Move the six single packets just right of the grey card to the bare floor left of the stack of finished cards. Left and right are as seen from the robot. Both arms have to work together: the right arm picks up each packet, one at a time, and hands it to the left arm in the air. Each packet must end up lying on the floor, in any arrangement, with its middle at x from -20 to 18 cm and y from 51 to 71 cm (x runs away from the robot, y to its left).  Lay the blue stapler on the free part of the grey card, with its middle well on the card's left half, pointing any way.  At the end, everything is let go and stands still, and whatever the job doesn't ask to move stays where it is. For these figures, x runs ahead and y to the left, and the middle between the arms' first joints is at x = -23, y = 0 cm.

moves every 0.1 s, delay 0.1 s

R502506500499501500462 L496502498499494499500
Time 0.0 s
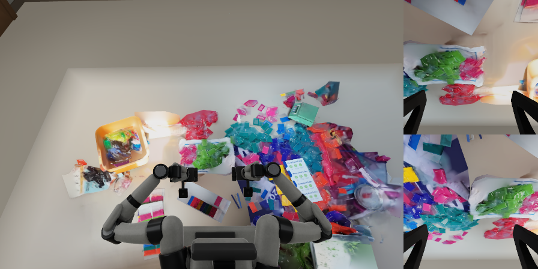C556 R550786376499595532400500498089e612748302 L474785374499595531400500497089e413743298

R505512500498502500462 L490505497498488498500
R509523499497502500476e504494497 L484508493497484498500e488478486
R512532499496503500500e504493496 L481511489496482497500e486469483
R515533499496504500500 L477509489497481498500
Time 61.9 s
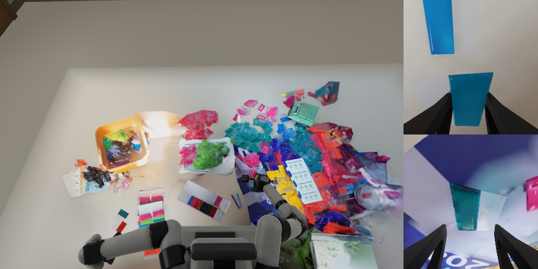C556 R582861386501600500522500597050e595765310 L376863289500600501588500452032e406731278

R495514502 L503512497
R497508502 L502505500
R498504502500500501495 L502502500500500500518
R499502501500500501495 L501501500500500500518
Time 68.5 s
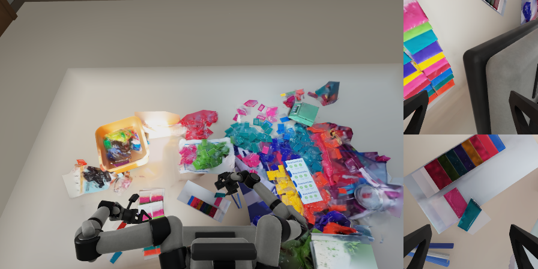C556 R525835375459590484446490584082e595766309 L425817327570571499570430486085e408708281

R497518501507483491500
R498518501507483491500
R498518501507482492500
R499518502507483492500
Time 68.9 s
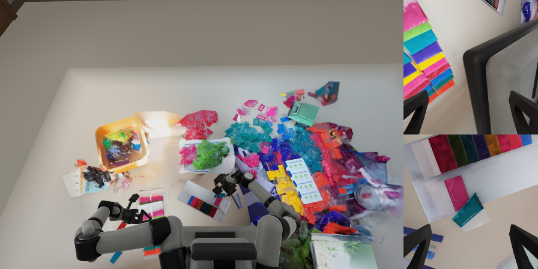C556 R524843375474595485426490567082e589766314 L425817327570571499570430486085e408708281

R498518502507483492500
R496517503507484493500
R496515503506486494500
R497510502505489495500
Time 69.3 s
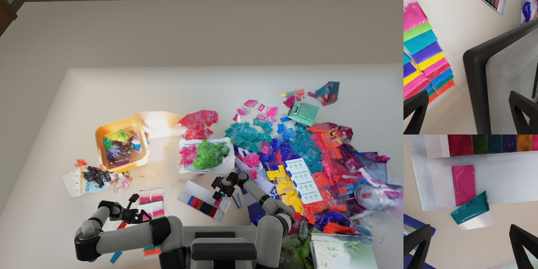C556 R524850375487599490412494548082e584766317 L425817327570571499570430486085e408708281

R498508502504490496500
R499508502504491496500
R500508502504491496500
R498507500504492497500
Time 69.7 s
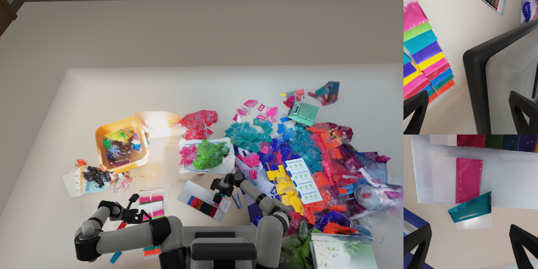C556 R524854376495600495406497535082e581766319 L425817327570571499570430486085e408708281

R498507501504491496500
R499507500504490495500
R499505501503492497500
R499502501501496499500
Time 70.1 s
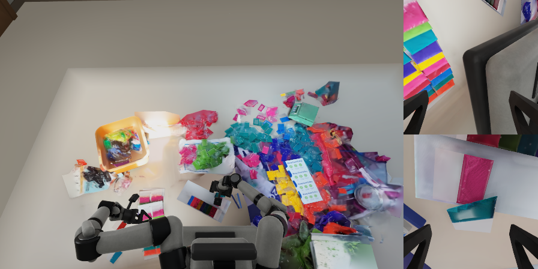C556 R524856376500600499403500525082e580766320 L425817327570571499570430486085e408708281

hold
hold
hold
hold
hold
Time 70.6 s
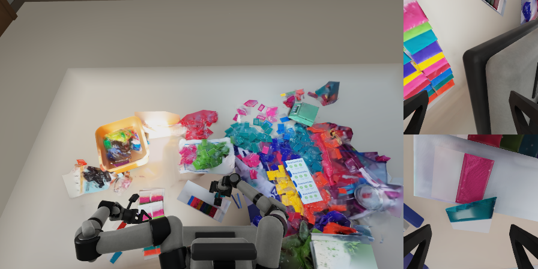C556 R524856376500600499403501524082e579766320 L425817327570571499570430486085e408708281

R500509501501500502500
R501515501501500503500
R502517500500501503500
R500511499
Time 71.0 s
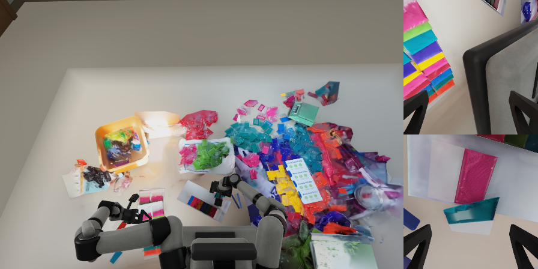C556 R525860377498600500403498523082e578767320 L425817327570571499570430486085e408708281

R498508500
R498507501
R499508500
R500509499
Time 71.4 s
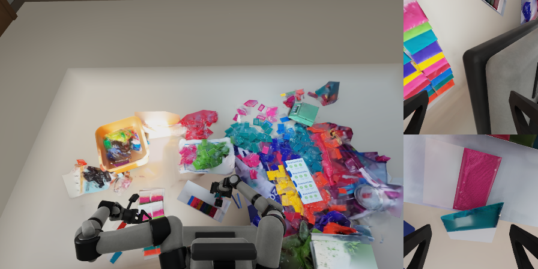C556 R525863377498600500403498523082e575768320 L425817327570571499570430486085e408708281

R499507500
R499506500
R498506500
R499504499500500501495
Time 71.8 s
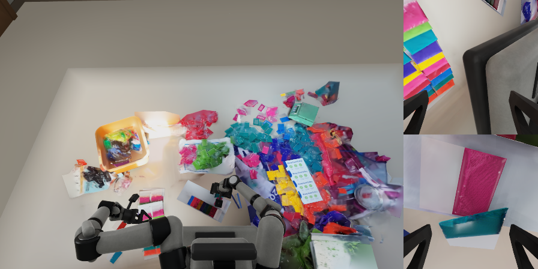C556 R525865377498600501403498523082e574768321 L425817327570571499570430486085e408708281

R499502499500500501495
R500501500500500501492
R500501500500501501492
R500501500500501500492
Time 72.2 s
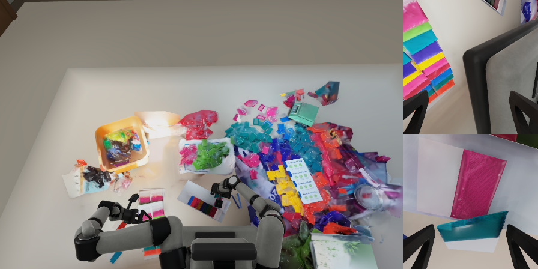C556 R525866377497600501403497523071e574768321 L425817327570571499570430486085e408708281

R500500500500501500492
R500500500500500500492
R501501500500500500492
R501500500500501500495
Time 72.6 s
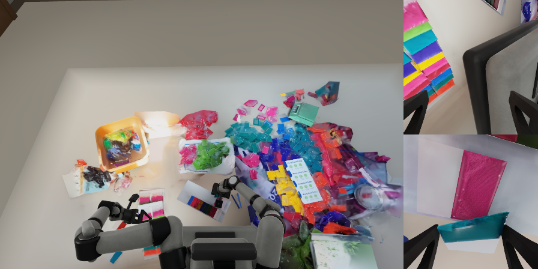C556 R525866377497600500403497523064e574769321 L425817327570571499570430486085e408708281

R500500500500501500492
R501501499500500500495
R500501499500500500495
R500501499500500500506
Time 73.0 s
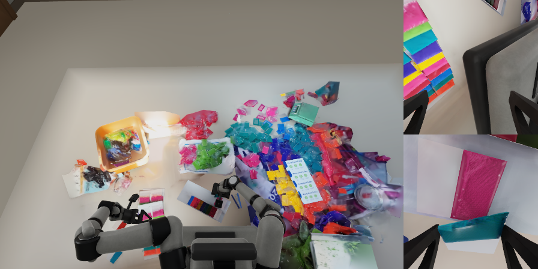C556 R525866377497600500403497523064e574769320 L425817327570571499570430486085e408708281

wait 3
R500493499 L503499504501499497495
R500487499 L507499508502499494495
R499475500496503503500 L511499513502498492492
R499468500493506506500 L512499518503497491492
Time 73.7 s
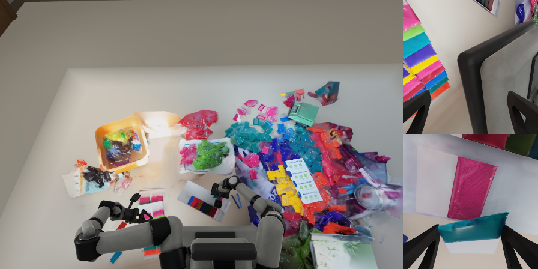C556 R522862374494600497403495524064e576768320 L429816329575566500566426485078e407710282

R495464502491508509500 L512499519503497491492
R492464503490510511500 L513500517503497491492
R486468499489509512500 L514500517503497491492
R483471496489509512500 L514500517503497490492
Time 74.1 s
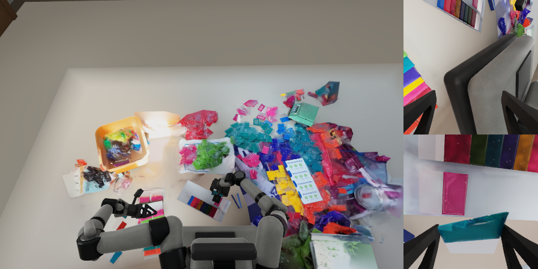C556 R518849373477596484409485539064e580766320 L436815336583556505556419484065e407716283

R481472495489510512500 L514500517503497490492
R480472496489510512500 L514501516503496491492
R481474495488510512500 L515501515502496491493
R480475494487510512500 L515500516503497490500
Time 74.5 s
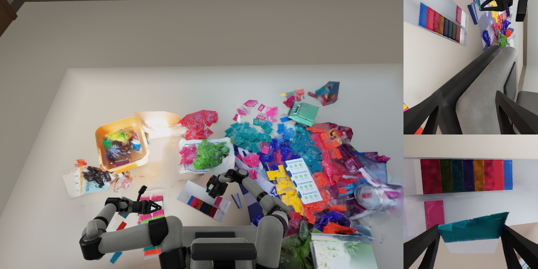C556 R508838371457586473419477554064e582766319 L443814342589543510545412482053e406723284

R480474494488510512500 L515500516503497490500
R480473495488510512500 L515501515503497491500
R480473494488509512500 L515501515503497491500
R481474494488509512500 L515500515503497490500
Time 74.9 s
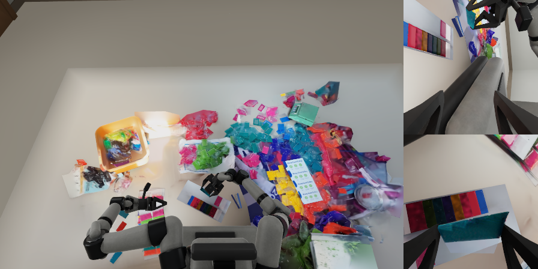C556 R499827368438571466432474569064e583768317 L450813348594530514533408479052e407730285

R479475494488510512500 L516500514503496490500
R478476494488510512500 L517501513502496491500
R479481495488510512500 L517502513503497491500
R482485497488511513500 L516501514503497491500
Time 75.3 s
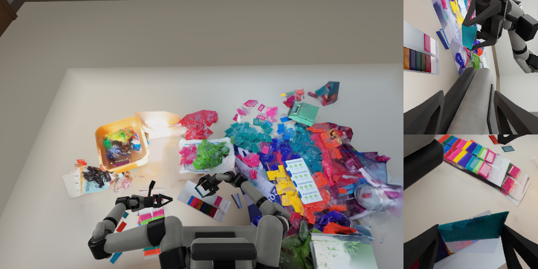C556 R489818364422550464448478583064e582773312 L459812354597515518519405476052e408739286

R482489498488511513500e493517486 L517501513503497490500
R480490497488510513500 L518501512503496490500
R477490497487510514500 L518502512503496491500
R477490497488510514500 L517502510502497493500
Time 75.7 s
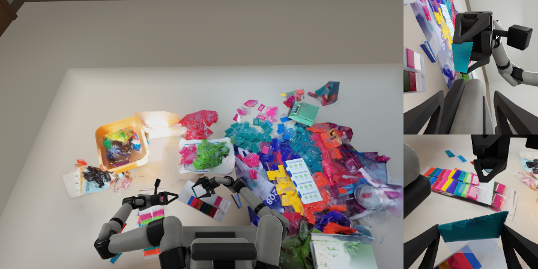C556 R483816362411532468462486591064e581778308 L467812358598503521508404473052e410745287

R486493500493507508500 L508502508502498497500
R490496501495505505500 L506502507
R489495501496504505500 L506503507
R487493501496504506500 L508502506
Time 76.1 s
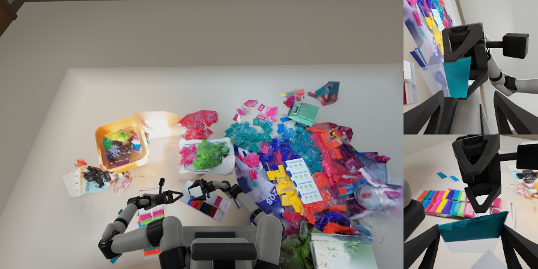C556 R477815360406520473471491595064e577782304 L472812360597499523506404472052e411749287

R489496500496504505500 L508501505
R492497501498502503500 L507500505
R494497502 L508500504
R494497502 L509499503
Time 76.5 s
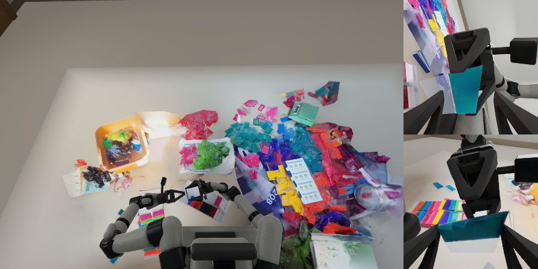C556 R475814360405516474473493596064e576783303 L474812361597500523506404472052e412751288

R494497502 L509500502
R495498502 L507499502
R496498501 L504500502500500499495
R498499502 L501500502500499500495
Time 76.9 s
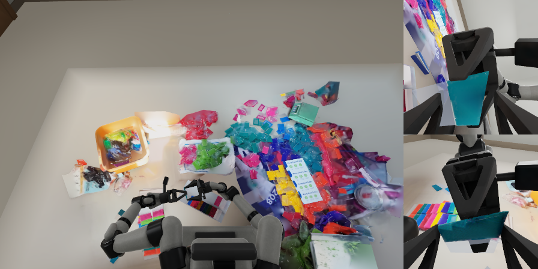C556 R473813360404515475473493596064e575783303 L477812362597499523506404472050e412751288

R498499502 L499501501500499500492
R499499502 L499501500500500500492
R499499502 L499501500500500500492
L499502500500500501492
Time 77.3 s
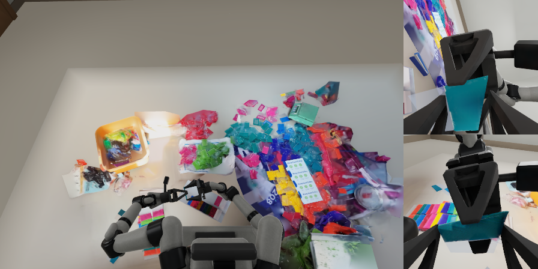C556 R473813360404515475473493596064e575783303 L477812362597499524506404472039e413752288

L499501500500500500492
L499500500500500500492
L500499500500500499492
L500499500500500499495
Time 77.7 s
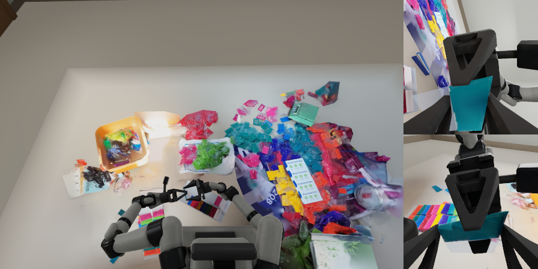C556 R473813360404514474473493596064e574784303 L476813362597500524507404472033e413752288

L501499500500500499495
L501499500500500500506
hold
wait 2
R500501500500500499518
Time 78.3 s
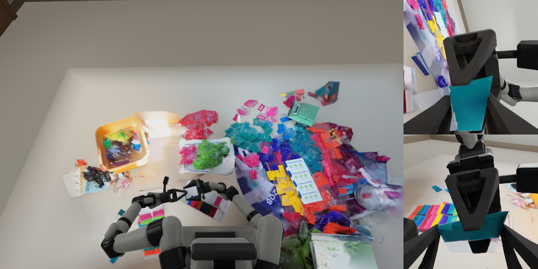C556 R473813360404514474473493596064e574783303 L476813362597500524507404472032e413752288

R500500500500500499518
R500498500500500500511
R499496499
R499497499
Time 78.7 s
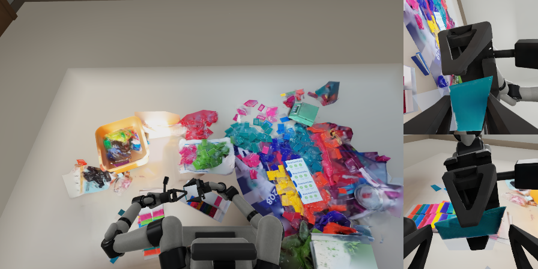C556 R473814360404515475474494596080e575783303 L476812362597500524506404472032e412750288

R499498499
R506498501 L493500498500501503500
R512499502 L486500496500502506500
R522502506499503499500 L474501493500502509500
R530502509498507498500 L466503489501503511500
R532503511497511497495 L463504487501503512500
